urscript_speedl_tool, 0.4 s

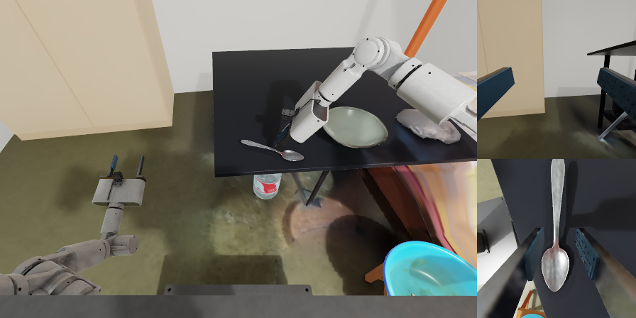R 131 488 508, -42 90 12, 28 0 96, 36. L -425 658 583, 0 -23 97, 100 0 0, 94. Base. Camera 1282, 0 75 66, 100 0 0

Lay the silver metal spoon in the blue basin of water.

speedl(in_tool([0.007, -0.006, 0.056, 0.00, 0.00, 0.04]), a=5) # right
rq_move(159) # right
speedl(in_tool([0.000, 0.000, 0.000, 0.00, 0.00, 0.00]), a=5) # left
rq_move(0) # left
set_base([0.000, 0.000, 0.000])
